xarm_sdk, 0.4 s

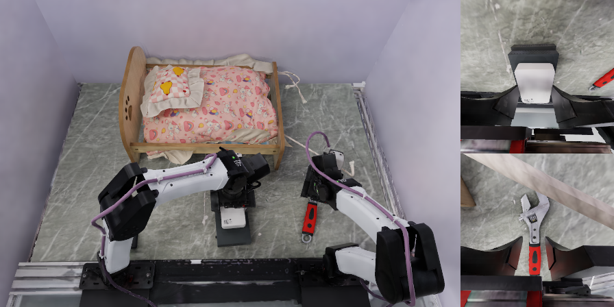R 240 -291 38, 52 -17 -84, -30 -95 1, 52. L 176 -19 83, 20 -1 -98, 7 -100 2, 70. Camera -173 19 969, 52 -3 -86, -2 -100 3
right.set_servo_cartesian([239.9, -290.8, 38.5, 179.1, -32.9, -16.8])
right.set_gripper_position(510)
left.set_servo_cartesian([176.1, -18.7, 83.0, 178.7, -11.5, 4.1])
left.set_gripper_position(687)

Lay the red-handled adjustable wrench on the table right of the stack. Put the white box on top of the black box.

right.set_servo_cartesian([237.9, -290.3, 99.1, 179.8, -32.7, -17.2])
right.set_gripper_position(509)
left.set_servo_cartesian([169.4, -14.2, 69.9, 180.9, -11.5, 4.2])
left.set_gripper_position(850)
